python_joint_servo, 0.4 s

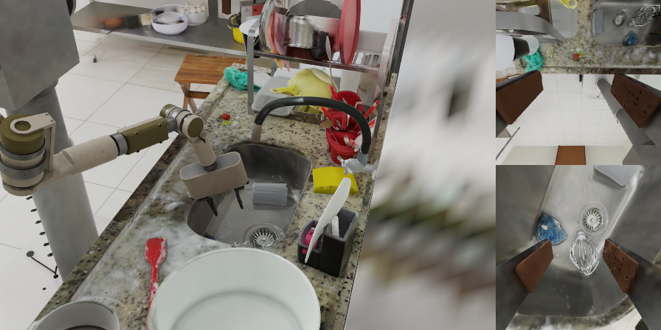R joints -19 87 -67 -111 -66 129, 564 -12 1, 17 22 -96, 87 43 25, 63. L joints -30 38 -105 -115 107 -56, 408 371 360, -1 -1 -100, -2 -100 1, 84. Camera 921 -913 912, -25 74 -62, 95 32 0
right.servo_j([-0.330, 1.514, -1.176, -1.934, -1.156, 2.248])
right.gripper.move(0.063)
left.servo_j([-0.515, 0.656, -1.834, -2.009, 1.875, -0.971])
left.gripper.move(0.084)

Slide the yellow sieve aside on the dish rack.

right.servo_j([-0.166, 1.412, -1.362, -1.803, -1.344, 2.313])
right.gripper.move(0.058)
